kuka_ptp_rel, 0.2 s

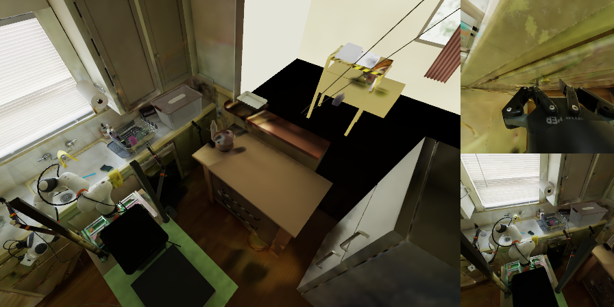R joints 15 77 57 -115 -149 113 -12, 244 629 -128, 58 50 -64, 1 -79 -61, 50. Camera -1226 -92 1649, 43 -48 -77, -74 -67 0

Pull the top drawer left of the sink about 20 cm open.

PTP_REL {A1 0.62, A2 0.27, A3 -0.46, A4 1.34, A5 0.03, A6 0.77, A7 -0.04}
GRIP(50.4)
